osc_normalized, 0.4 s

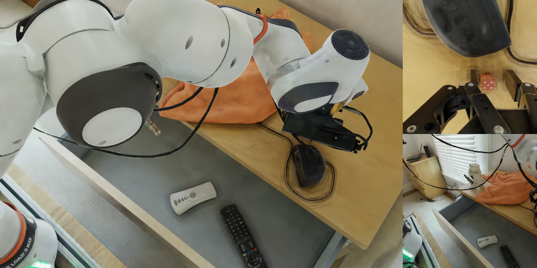R 624 -306 14, -1 0 -100, -35 94 0, 40. Camera 131 -400 912, 33 28 -90, 65 -76 0

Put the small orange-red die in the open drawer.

[-0.003, 0.000, 0.000, 0.000, 0.000, 0.000, 0.09]
